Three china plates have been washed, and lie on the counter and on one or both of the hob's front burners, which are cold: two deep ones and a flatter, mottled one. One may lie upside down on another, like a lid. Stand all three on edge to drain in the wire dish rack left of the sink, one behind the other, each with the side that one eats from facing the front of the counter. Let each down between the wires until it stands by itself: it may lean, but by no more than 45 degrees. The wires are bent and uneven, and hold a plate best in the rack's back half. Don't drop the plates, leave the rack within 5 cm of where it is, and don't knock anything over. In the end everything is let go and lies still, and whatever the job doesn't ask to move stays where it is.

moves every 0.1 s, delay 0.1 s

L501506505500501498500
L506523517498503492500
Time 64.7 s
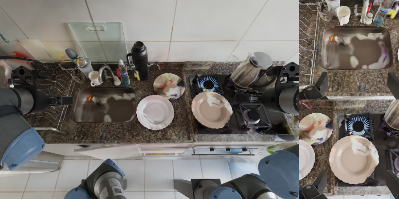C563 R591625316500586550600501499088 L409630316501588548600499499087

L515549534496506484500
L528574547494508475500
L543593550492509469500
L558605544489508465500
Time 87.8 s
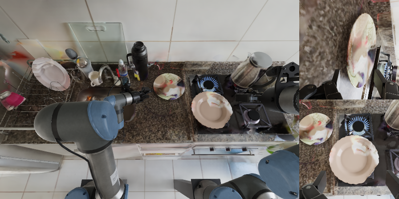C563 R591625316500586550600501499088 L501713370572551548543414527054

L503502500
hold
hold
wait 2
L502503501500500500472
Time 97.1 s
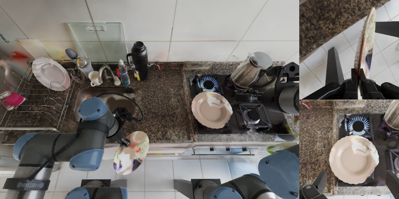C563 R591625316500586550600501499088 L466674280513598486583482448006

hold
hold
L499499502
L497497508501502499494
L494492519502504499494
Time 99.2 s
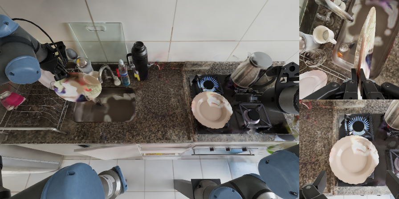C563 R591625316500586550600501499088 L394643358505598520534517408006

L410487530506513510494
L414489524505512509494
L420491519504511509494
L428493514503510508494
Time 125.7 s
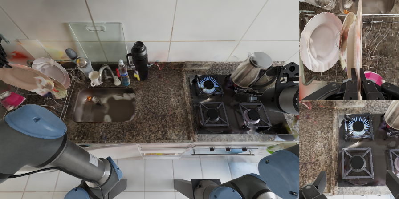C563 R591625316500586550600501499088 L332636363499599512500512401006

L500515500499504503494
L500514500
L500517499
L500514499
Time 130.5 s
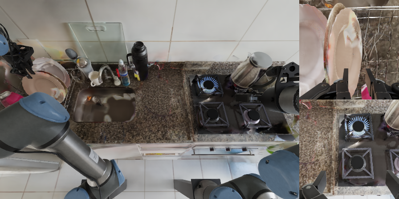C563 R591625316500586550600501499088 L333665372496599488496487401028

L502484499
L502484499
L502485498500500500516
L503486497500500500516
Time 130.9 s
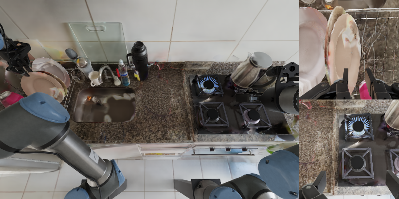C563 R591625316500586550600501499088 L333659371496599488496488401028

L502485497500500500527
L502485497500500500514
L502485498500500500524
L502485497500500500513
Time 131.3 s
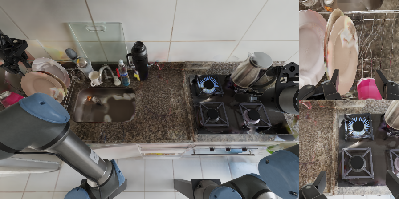C563 R591625316500586550600501499088 L334654370496599488496487401056

L502485497500500500524
L502485497500500500512
L501488498500500500517
L501491499500500500506
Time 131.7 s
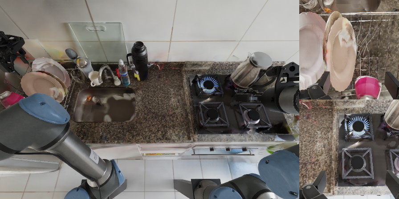C563 R591625316500586550600501499088 L335649369496599487496487401081

L500496499500500500506
hold
hold
hold
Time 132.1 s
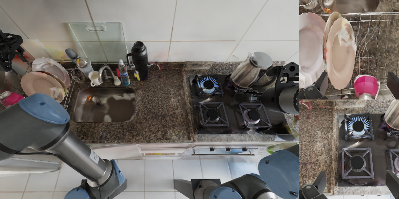C563 R591625316500586550600501499088 L335647368496599487496487401087

hold
hold
hold
hold
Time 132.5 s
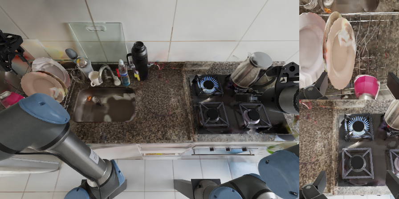C563 R591625316500586550600501499088 L335647368496599487496487401087

hold
hold
hold
hold
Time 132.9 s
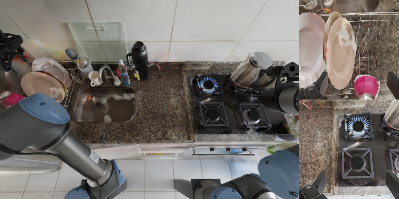C563 R591625316500586550600501499088 L335647368496599488496487401087

hold
hold
hold
hold
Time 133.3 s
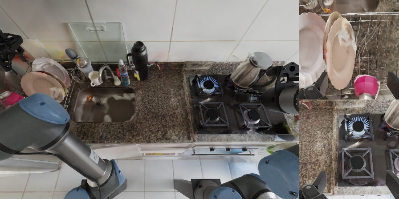C563 R591625316500586550600501499088 L335647368496599488496487401087

done
